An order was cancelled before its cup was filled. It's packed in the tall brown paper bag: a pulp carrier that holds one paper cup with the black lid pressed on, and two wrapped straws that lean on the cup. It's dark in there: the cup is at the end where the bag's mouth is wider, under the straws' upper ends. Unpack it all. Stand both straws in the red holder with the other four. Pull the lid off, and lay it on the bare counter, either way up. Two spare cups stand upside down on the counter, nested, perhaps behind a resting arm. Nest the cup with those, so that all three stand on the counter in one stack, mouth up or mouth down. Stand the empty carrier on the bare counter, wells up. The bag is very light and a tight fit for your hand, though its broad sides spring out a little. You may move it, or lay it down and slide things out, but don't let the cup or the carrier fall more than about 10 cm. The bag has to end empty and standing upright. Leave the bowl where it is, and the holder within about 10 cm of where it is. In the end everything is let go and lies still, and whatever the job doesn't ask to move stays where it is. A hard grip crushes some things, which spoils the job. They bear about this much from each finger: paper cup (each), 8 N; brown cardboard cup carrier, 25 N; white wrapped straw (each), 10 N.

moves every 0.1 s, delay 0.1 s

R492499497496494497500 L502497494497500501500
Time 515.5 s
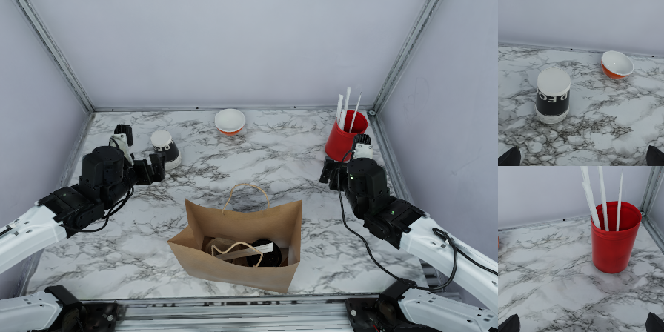C556 R570654363507540591599510488094 L437651360522546586597480485094

R484498493491488495500 L505495489493500501500
R474482488488481493500 L514477478491502501500
R465462485488476492500 L522454471492504500500
R460451477488472491500 L526439463493506501500
R461453469487470489500 L523441456492508503500
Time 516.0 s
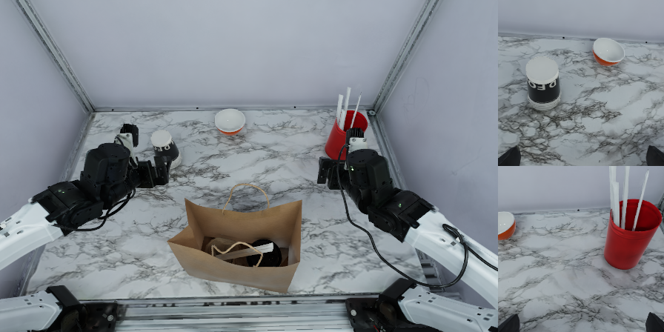C556 R563647361495547588600505503094 L444645354527554580596481481094

R464463457484468486500 L519452449489509507460
R466468449483466485500 L516462444488511510460
R467471441483464485461 L516473440486513515460
R468471436484462485461 L515481436486515518463
R468474431485460485476 L514491432487518523470
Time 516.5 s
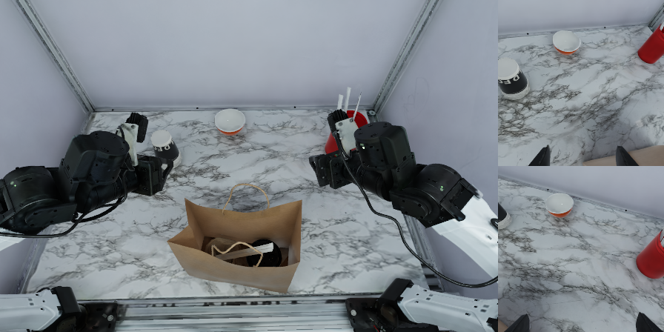C556 R548627347469559575592498540068 L458622334540562568591482463041

R468476428486459486500 L513498430488520526487
R468480426488458487500 L510507433490520528500
R468482426489458488500 L509512438492520528500
R466486428490459490500 L501513455495514523500
R464488431491460491500 L496510470497509517500
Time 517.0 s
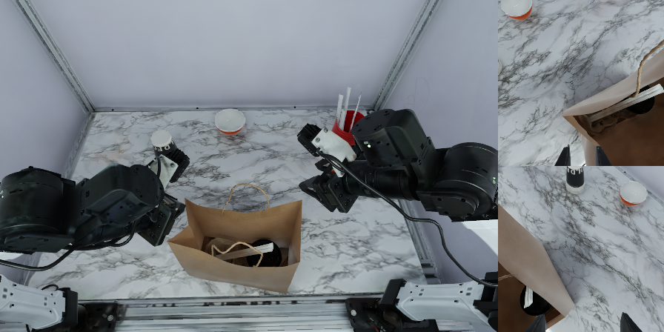C556 R532614323446570546561495579056 L470620308539580545577498436019

R466494438493465492500 L490504487499503510500
R468496444495469493500 L490498496500500505500
R479498458496477495500 L492495500
R487497470498484497500 L495494502
R497497483499491498500 L496494502
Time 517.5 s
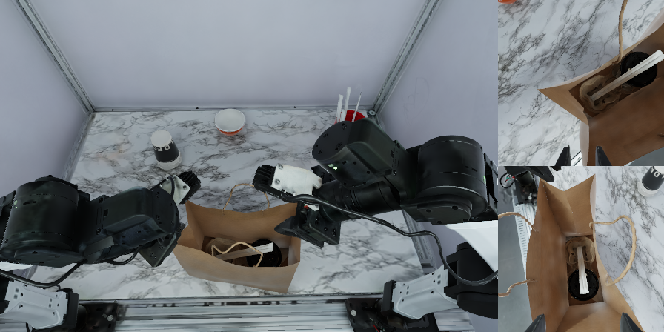C556 R517611303439577518526498597056 L469622302532585540573505432019

R501497488500494499500 L497495502
R502497492500496500500 L497496502
R502497494500497500500 L498497502
R501497494500497501500 L499498502
R501497494500497501500 L500499502
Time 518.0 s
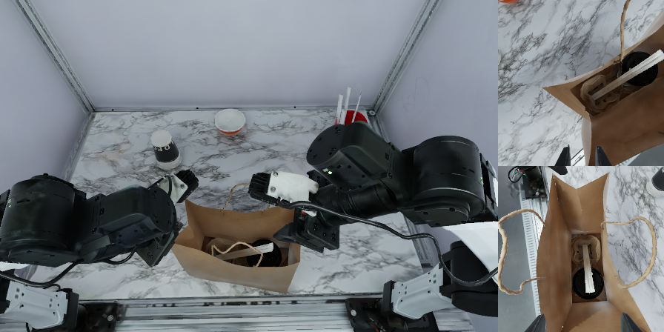C556 R517612301440578515522498598056 L469621302532585541573505432019

R501497495
R501497496
R501497498
R502497499
R502497499
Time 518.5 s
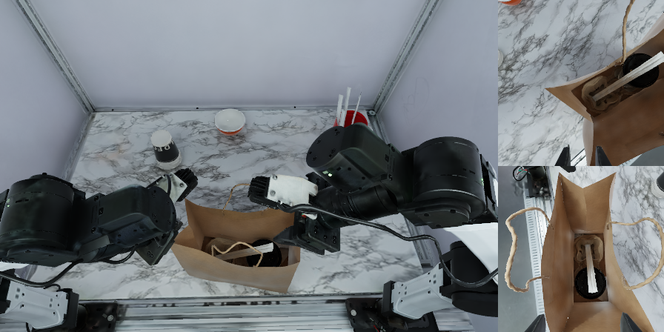C556 R517612299439578513520499598056 L468621302532585542574506432019

R502497500
R502498500
R501498500
R501498500
hold
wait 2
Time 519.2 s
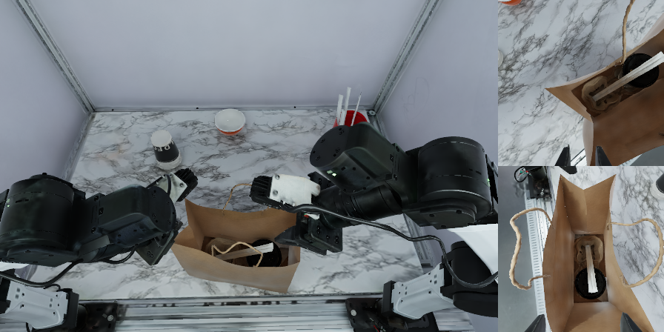C556 R517611299439578513519499598056 L468621302532585542574506432019

hold
L503505498498501500500
L507509497495501500500
L509516500496501500500
L512520502496500499500
L507525502496500500500
L501522501497501499500
L497514499497501498500
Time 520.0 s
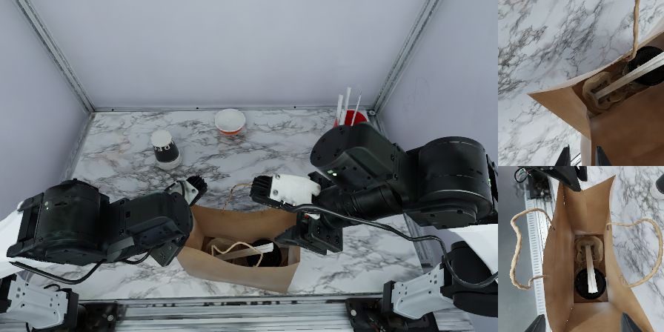C556 R517611299438578513519499598056 L470630303526588540574508433019

L494505497498501497500
L496494496498501495500
L497493496498502496500
L497493496498502496489
L497493496498502496489
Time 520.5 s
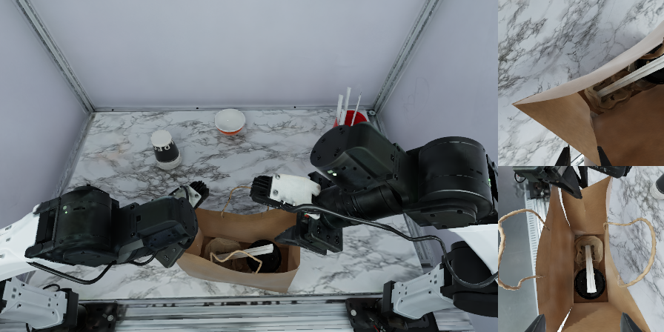C556 R517611299438578513519499598056 L470634304525589539574509434017

L497493496498502496494
L496494496498501497500
L496494497499501497500
L497496497
L499499498499501500492
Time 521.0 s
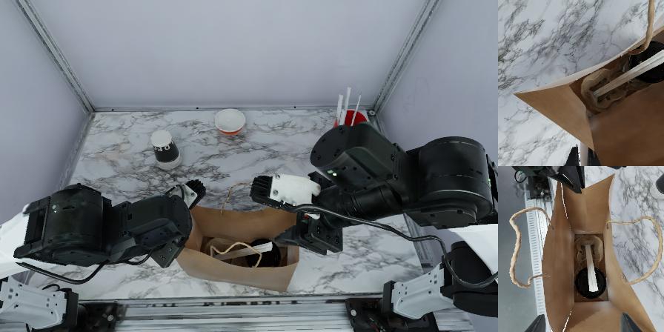C556 R517611299438578513519499598056 L469632303528588538574506433008

L501501500500501501491
L501502501
L501502501
L501502501
L501502501
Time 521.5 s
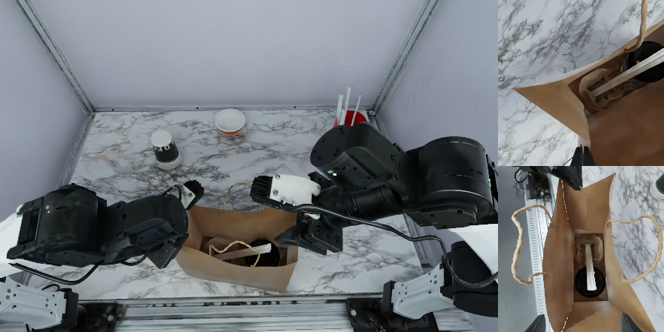C556 R517611299438578513519499598056 L468632303529588537573505432002

L501502501
L501502501
L501502501
L501501501
L501502501
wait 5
R497507502500501497500
R494513504500501495500
R487530505499501489500
R482545508498501483500
R480558509497501479500
R481564510497502477500
R488563508498502477500
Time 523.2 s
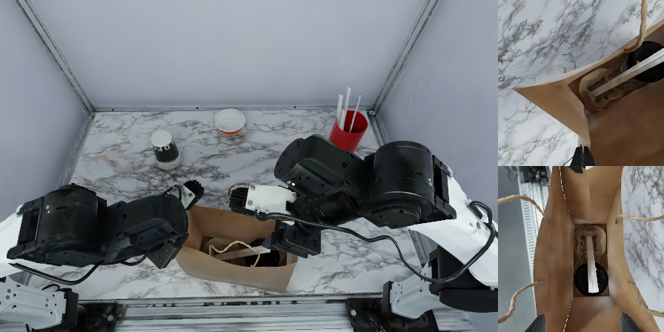C556 R512622300450586511518498598056 L468632303529588537573505432002

R493559507500502479500
R493555506500501483500
R491554508500500486500
R491552510499500490500
R493551512499499493500
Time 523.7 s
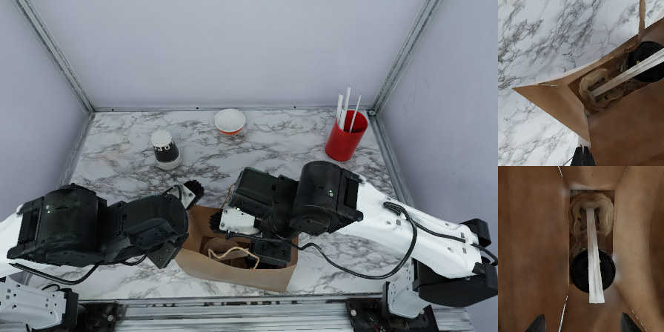C556 R509642301471595508517496599056 L468632303529588537573505432002

R502547513498500494500
R509542514498501495500
R512530512498501496500
R513519508499501497500
R508507504
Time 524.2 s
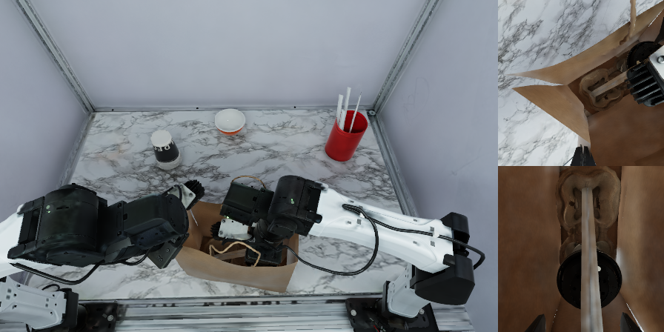C556 R511659304482598506518497598056 L469632303529588537573505432002

R507502502
R506500502
R507499502
R507499502
R507499502
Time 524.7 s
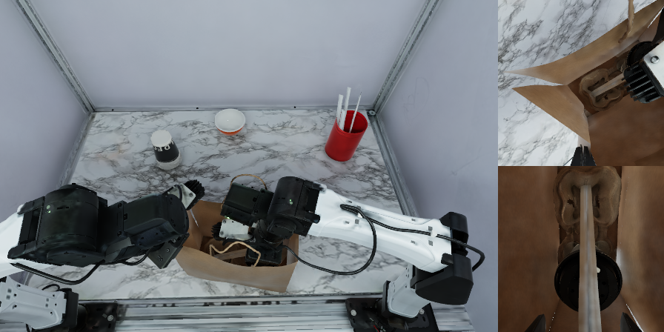C556 R511660304482598506518497598056 L469632303529588538573505432002

R506499502
R504500501
hold
hold
hold
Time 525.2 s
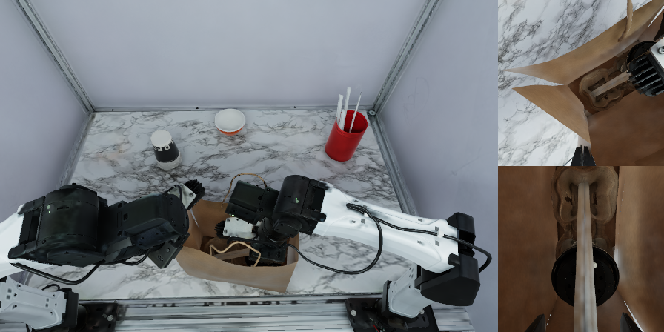C556 R513660305482598506518497598056 L469632303529588538573505432002

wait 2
R495503502500500502500
R489505504501500504500
R489512505501500503500
R490517505
R495521504500501501500
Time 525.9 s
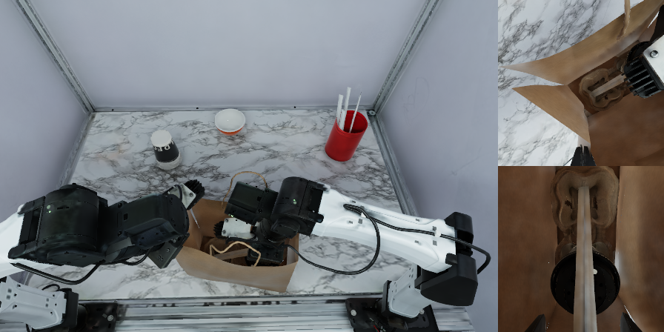C556 R511662305480598506518497598056 L469632303529588538573505432002

R498523504500501499500
R499517503
R499511503500501499500
R499506502
R499503502
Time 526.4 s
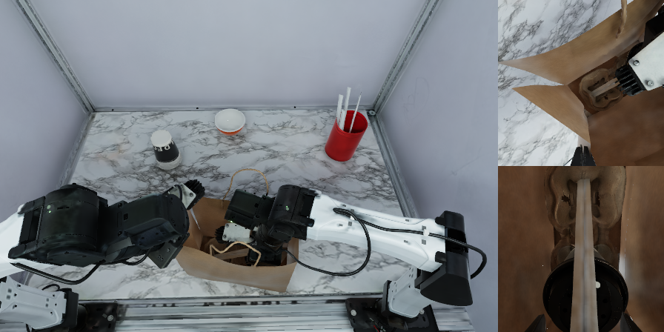C556 R512669306482598506518498598056 L469632303529588538573505432002

R499503502
R499502502
R499502502500501500460
R499502502500501500460
R499502502500500500469
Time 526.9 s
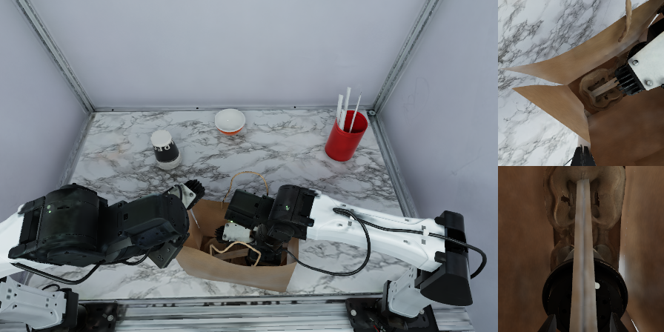C556 R511669306482598506518498598028 L469632303529588538573505432002

R499502500500500499493
hold
hold
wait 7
R502497499499500498500
R504493498
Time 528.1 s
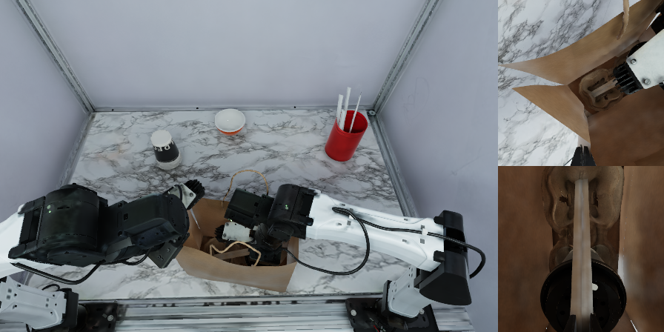C556 R511669306482598506518498598010 L469632303528588538574505432002

R505483497499500497500
R505472495499500497500
R504460492
R505453488
R508448484500500501500
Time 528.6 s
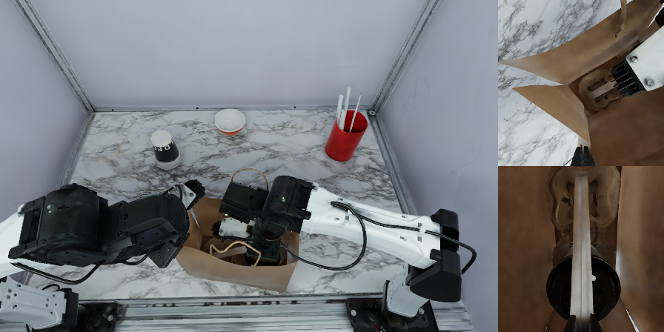C556 R510662306484599505518498598010 L469632303528588538574505432002

R509446482500500504500
R513445484501500509500
R516444485501500513500
R521440486502500517500
R523431486503499522500
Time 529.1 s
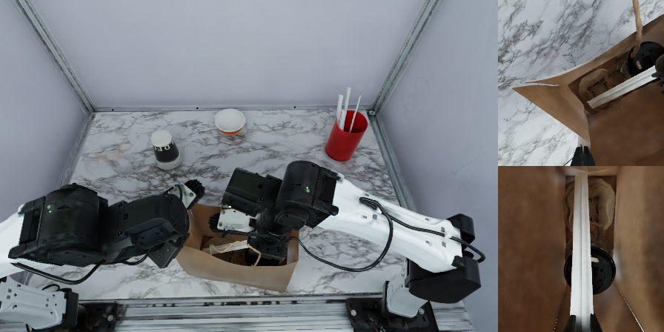C556 R510646303476597506517498598010 L469632303528588538574505432002

R528426485503499525500
R532427485502498526500
R538429489505499526500
R542429495508500527500
R543437516516508522500
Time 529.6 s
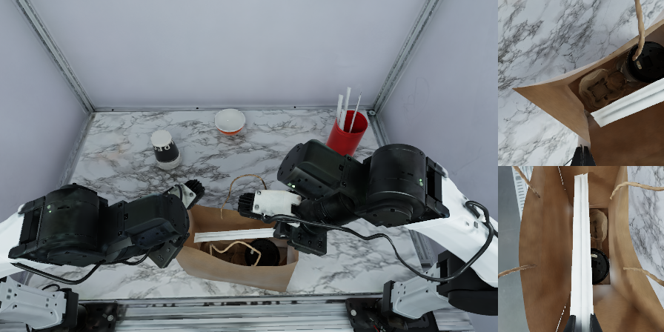C556 R519622300451586510519499598010 L469632303528588538574505432002

R542444536522515518500
R539458556525522510500
R536468570526527503500
R540471575528528497500
R546471575530528493500
